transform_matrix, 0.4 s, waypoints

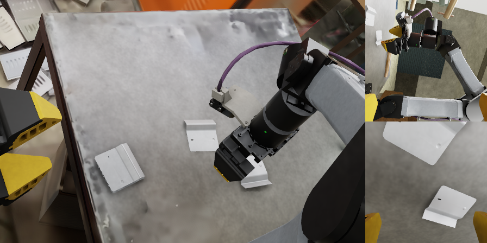R 221 -457 58, -7 -8 -99, 53 -85 3, 83. L 197 -103 201, 21 -98 2, 20 6 98, 91. Camera -5 1 714, 36 -45 -82, -18 -89 41
right matrix: 0.848 0.526 -0.072 0.221 0.521 -0.850 -0.079 -0.457 -0.102 0.029 -0.994 0.058; gripper: 0.083
left matrix: 0.956 0.203 0.210 0.197 0.201 0.064 -0.978 -0.103 -0.212 0.977 0.020 0.201; gripper: 0.091

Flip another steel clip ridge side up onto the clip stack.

right matrix: 0.990 0.072 -0.123 0.213 0.063 -0.995 -0.077 -0.512 -0.128 0.068 -0.989 0.047; gripper: 0.084
left matrix: 0.956 0.204 0.210 0.197 0.201 0.064 -0.978 -0.103 -0.213 0.977 0.020 0.201; gripper: 0.092
